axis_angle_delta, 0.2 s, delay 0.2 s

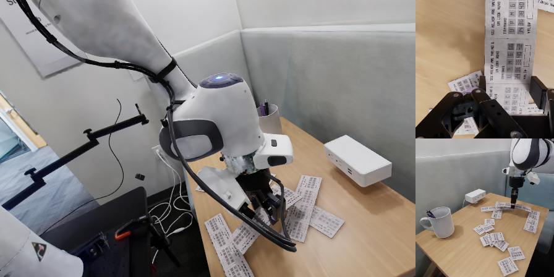R 470 -36 60, -2 1 -100, -22 98 1, 54. Camera 379 -370 503, 11 87 -49, 87 -32 -37

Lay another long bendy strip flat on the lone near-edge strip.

position: -6.9 0.9 0.9; rotation: -0.01 -0.01 1.00 43.6; gripper: 3.8
